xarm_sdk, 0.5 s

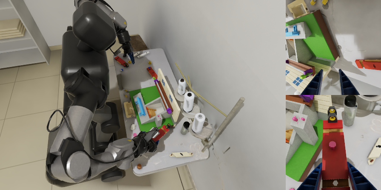R 269 -317 139, 64 39 -67, 47 -88 -6, 42. L 268 287 191, 18 -60 -78, 30 79 -54, 26. Camera 115 -677 1085, 14 58 -80, 97 -23 0
right.set_servo_cartesian([268.8, -317.3, 139.0, -174.5, -48.1, 24.2])
right.set_gripper_position(351)
left.set_servo_cartesian([268.4, 287.2, 191.0, -145.3, 18.8, 171.5])
left.set_gripper_position(221)

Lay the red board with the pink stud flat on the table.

right.set_servo_cartesian([297.5, -226.3, 212.5, -169.6, -52.0, 37.1])
right.set_gripper_position(0)
left.set_servo_cartesian([262.4, 275.0, 190.9, -143.7, 18.3, 170.9])
left.set_gripper_position(470)
